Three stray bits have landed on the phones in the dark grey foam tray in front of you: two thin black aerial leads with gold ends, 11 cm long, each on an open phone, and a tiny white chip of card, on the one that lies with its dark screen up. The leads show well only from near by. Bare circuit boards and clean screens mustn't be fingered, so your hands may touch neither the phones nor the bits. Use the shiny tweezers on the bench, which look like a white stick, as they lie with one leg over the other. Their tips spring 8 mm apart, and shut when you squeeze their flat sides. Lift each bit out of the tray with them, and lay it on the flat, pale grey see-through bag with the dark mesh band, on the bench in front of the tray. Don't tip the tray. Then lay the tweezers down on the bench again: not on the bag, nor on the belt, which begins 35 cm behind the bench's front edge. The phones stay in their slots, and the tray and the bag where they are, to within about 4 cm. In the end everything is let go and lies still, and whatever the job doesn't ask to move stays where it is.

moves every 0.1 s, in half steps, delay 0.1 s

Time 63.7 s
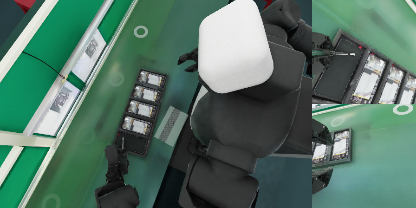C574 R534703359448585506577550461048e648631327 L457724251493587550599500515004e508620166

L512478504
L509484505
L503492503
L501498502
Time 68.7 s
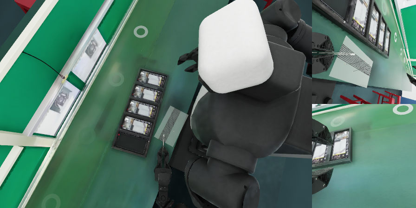C574 R534703359448585506577550461048e648631327 L511735254503544590600500497004e557644174

L502508504
L502508504
L503508501
L503506501
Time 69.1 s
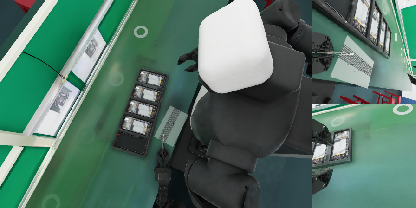C574 R534703359448585506577550461048e648631327 L511736255503544590600500497004e557645175

L503504501
hold
hold
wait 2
L501502502500500500515
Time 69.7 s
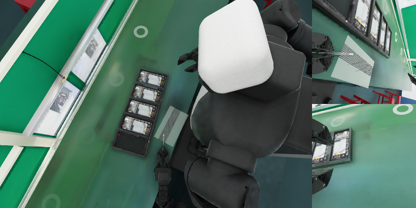C574 R534703359448585506577550461048e648631327 L511737255503544590600500497004e557645176

L500500500500500500515
L500500500500500500511
hold
hold
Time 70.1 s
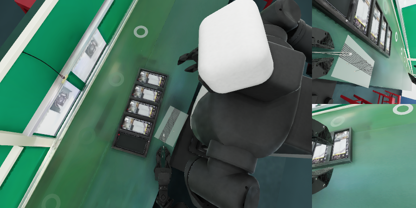C574 R534703359448585506577550461048e648631327 L511737255503544590600500497018e557645176

hold
hold
L498500501501500502489
L498500501501500502489
L500500500500500500493
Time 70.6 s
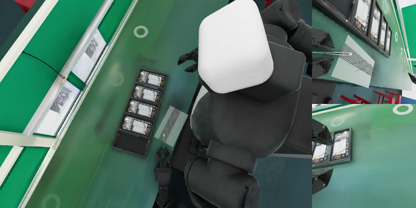C574 R534703359448585506577550461048e648631327 L511737255503544590600500496007e557645176

hold
hold
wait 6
L500490500
L500480500
